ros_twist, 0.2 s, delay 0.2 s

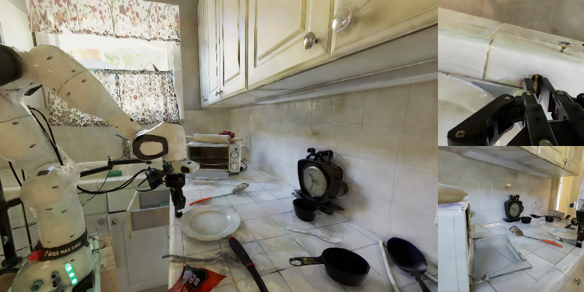R 349 -113 13, 1 0 -100, 10 100 0, 14. Camera 130 -728 368, 55 82 -15, 83 -56 -2

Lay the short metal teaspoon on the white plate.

twist: {linear: {x: 0.003, y: 0.036, z: 0.015}, angular: {x: 0.00, y: 0.00, z: 0.00}}
gripper: {position: 0.000}
